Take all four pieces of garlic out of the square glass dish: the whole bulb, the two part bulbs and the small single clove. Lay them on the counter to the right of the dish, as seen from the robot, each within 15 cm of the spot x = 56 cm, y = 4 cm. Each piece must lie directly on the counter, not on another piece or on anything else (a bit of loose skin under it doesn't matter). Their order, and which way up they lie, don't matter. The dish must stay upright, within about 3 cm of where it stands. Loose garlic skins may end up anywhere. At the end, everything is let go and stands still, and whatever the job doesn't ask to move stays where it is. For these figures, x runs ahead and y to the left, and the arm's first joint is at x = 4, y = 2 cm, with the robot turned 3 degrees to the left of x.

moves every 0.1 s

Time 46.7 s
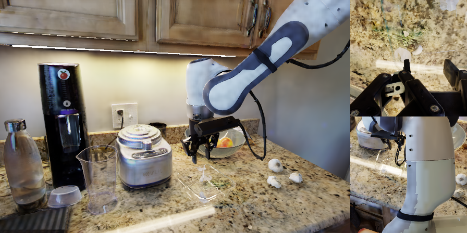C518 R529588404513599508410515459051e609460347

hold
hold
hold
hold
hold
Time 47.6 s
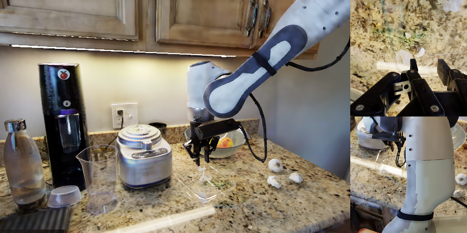C518 R530591404513599507410515459034e608462348

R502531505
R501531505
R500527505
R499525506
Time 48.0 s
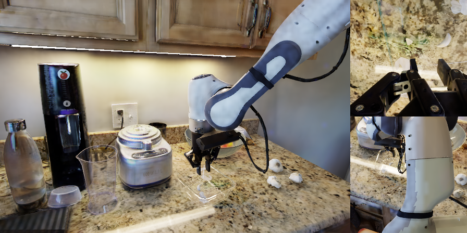C518 R532600404513599506410515459034e607466350

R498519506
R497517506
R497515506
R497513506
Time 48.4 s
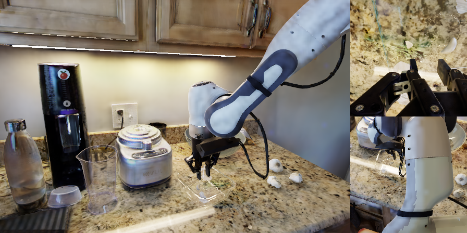C518 R532605405513599506410515460034e606469351

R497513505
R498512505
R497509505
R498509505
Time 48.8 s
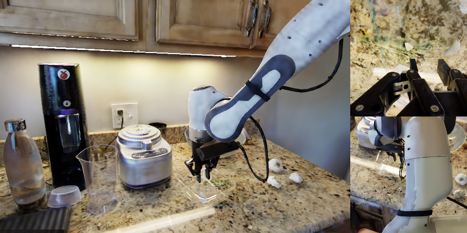C518 R532608405513599506410514460034e605471351

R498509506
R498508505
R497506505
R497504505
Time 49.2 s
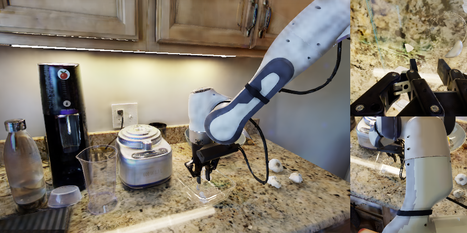C518 R533610405513599506410514460034e605472352

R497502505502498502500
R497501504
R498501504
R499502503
